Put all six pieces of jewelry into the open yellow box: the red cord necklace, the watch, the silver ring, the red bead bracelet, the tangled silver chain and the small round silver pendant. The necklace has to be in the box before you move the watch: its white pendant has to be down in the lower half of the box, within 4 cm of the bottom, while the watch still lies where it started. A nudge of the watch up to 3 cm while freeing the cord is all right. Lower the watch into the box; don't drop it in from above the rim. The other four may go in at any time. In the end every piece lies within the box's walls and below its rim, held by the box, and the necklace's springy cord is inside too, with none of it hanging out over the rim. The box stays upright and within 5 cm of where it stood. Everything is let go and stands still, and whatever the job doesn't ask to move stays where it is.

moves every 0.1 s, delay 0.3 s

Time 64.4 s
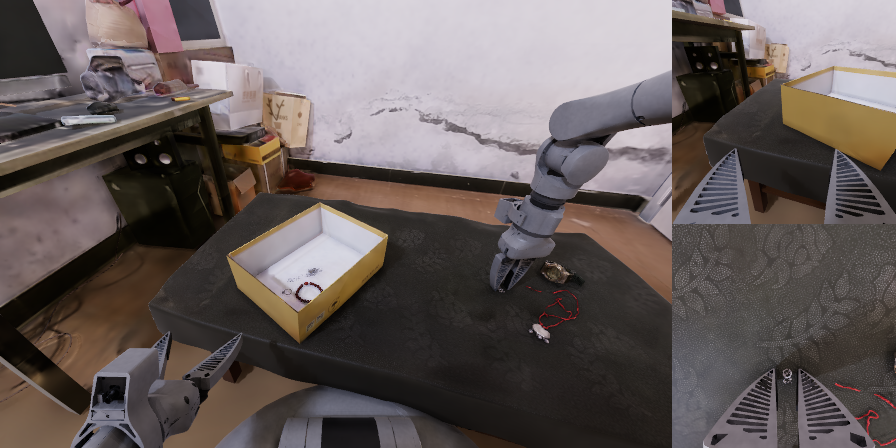C536 R606631366502600500599498512026e611509299 L441617324500542591600503498119e457558163 E500536

R500503499
hold
hold
hold
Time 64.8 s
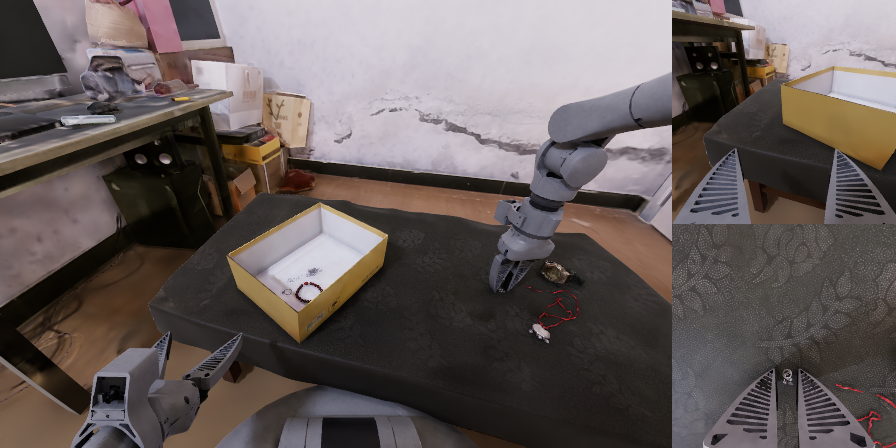C536 R606632366503600500599498511026e611510299 L441617324500542591600503498119e457558163 E500536

hold
hold
R500501500
R500501500
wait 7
R500501499500501500495
R500501499500501500495
R500501500500500500491
R500501500500500500491
R500501499500500500491
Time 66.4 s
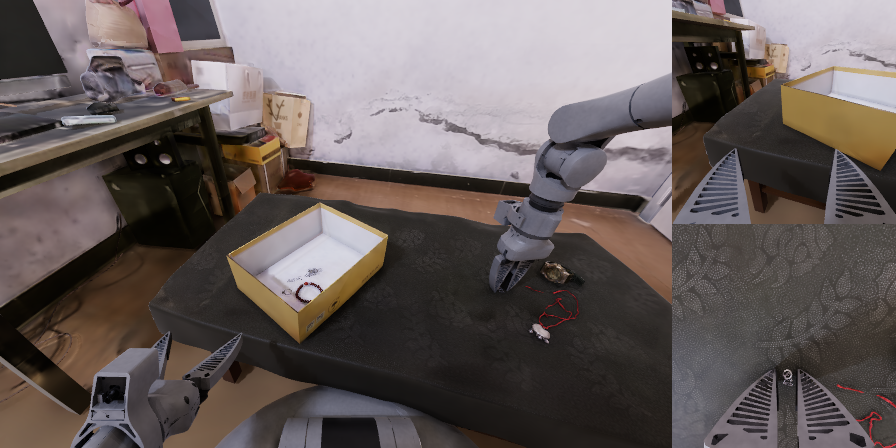C536 R606632366502600500599498511023e611510299 L441617324500542591600503498119e457558163 E500536

R500501499500500500493
R500500499500500500494
R500500500500500500495
R500500500500500500495
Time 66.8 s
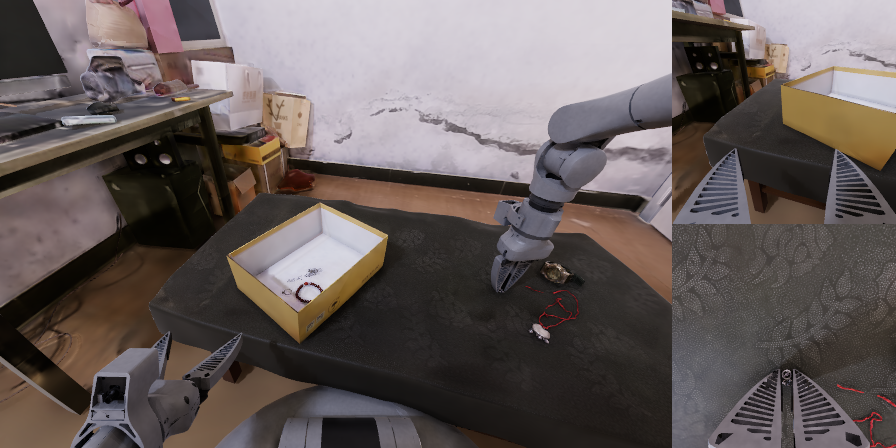C536 R606632366503600500599498511011e611510299 L441617324500542591600503498119e457558163 E500536

R500500500500500500495
R500492499500500500505
R500485500
R501470500
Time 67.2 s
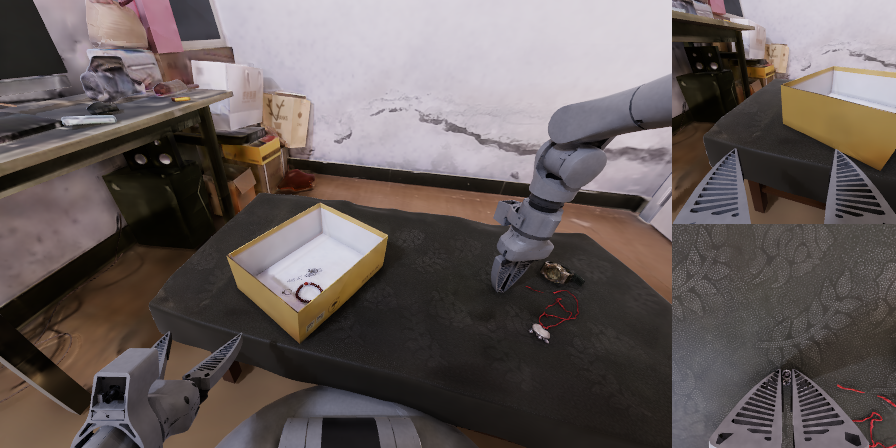C536 R606632366503600500599498511011e611509299 L441617324500542591600503498119e457558163 E500536

R502459499
R502471501
R504488501
R504497500
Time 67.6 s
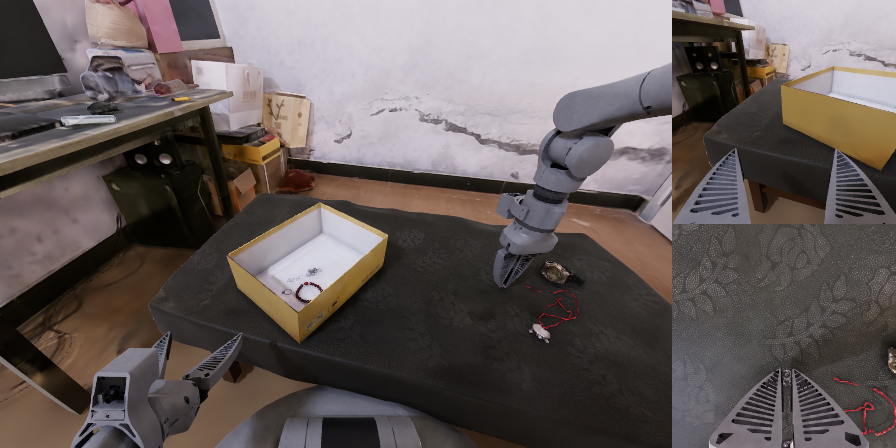C536 R605623365502600499599498511011e611506298 L441617324500542591600503498119e457558163 E500536

R504498499
R504498499
R504498499
R503499500
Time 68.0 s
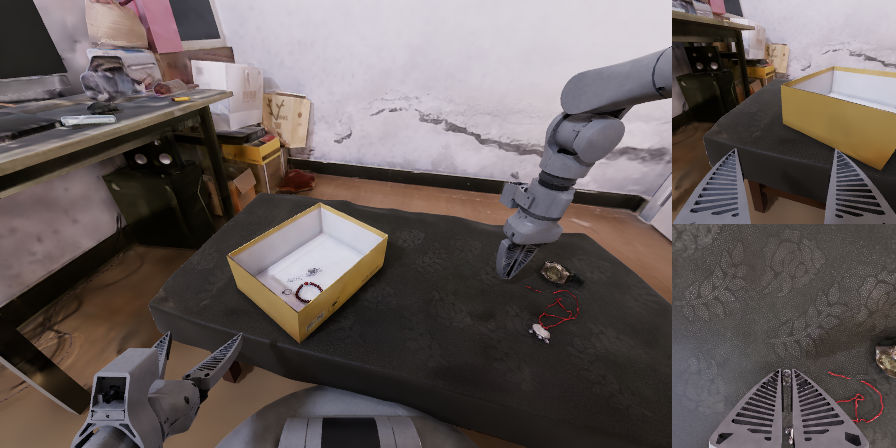C536 R605620366502600500599498511011e611504297 L441617324500542591600503498119e457558163 E500536

hold
hold
hold
R489495502501495500500
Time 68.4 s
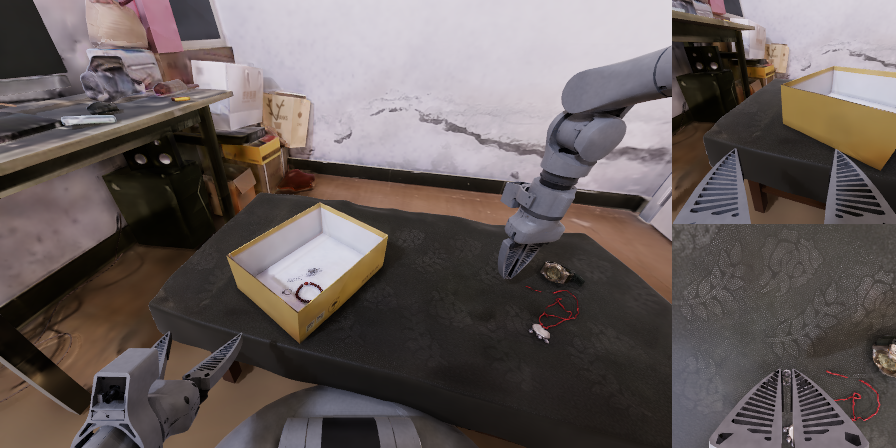C536 R606620366502600500599498511011e611503297 L441617324500542591600503498119e457558163 E500536

R478491505502491499500
R466486510503487499500
R465484512504486499500
R467485511504487500500
R467485511504487500500
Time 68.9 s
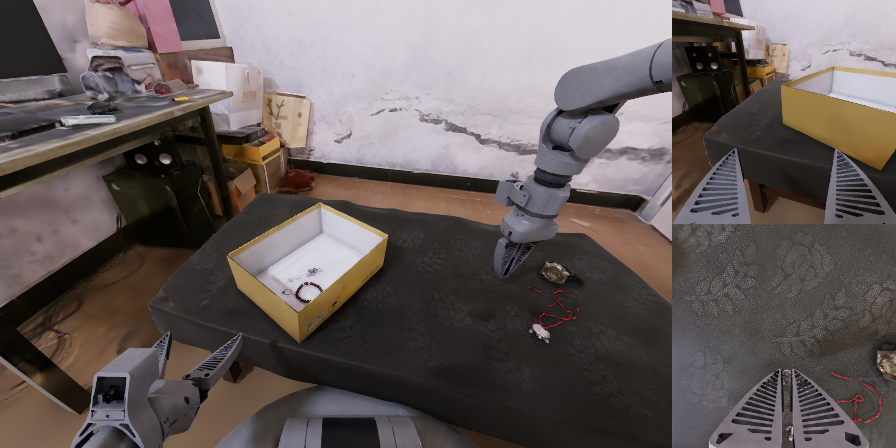C536 R600617366504600501598496521011e610501297 L441617324500542591600503498119e457558163 E500536

R464485511504486500500
R466486510504487500500
R466486510504487499500
R464484511504486499500
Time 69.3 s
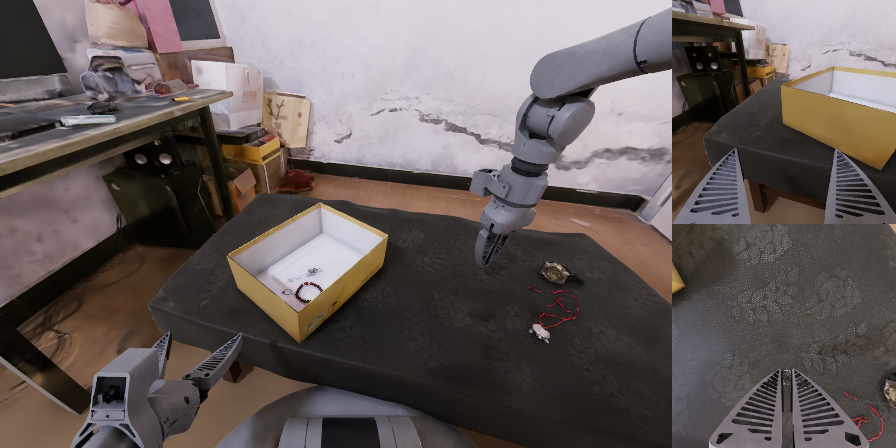C536 R587612370504600507592493539011e606496298 L441617324500542591600503498119e457558163 E500536

R466485510504487500500
R467486509504487500500
R464486509504486499500
R465487509504487500500
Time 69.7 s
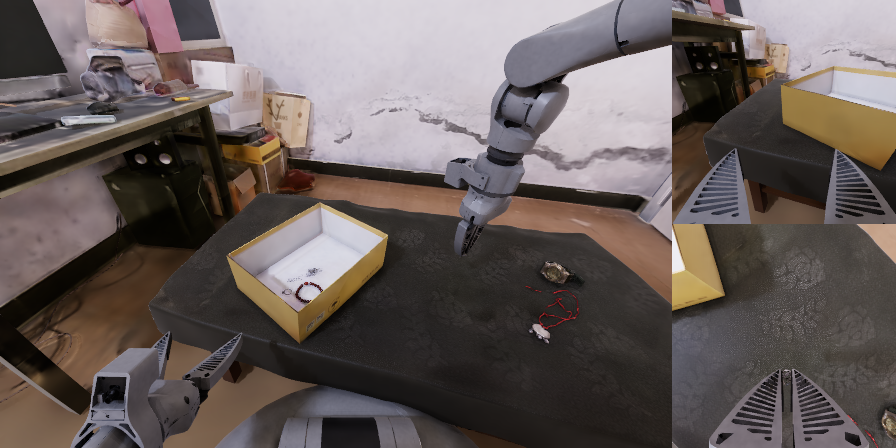C536 R575606373504599512583490554011e602492299 L441617324500542591600503498119e457558163 E500536

R466488509504487500500
R464488509504486499500
R465489508503487499500
R465491508503486499500
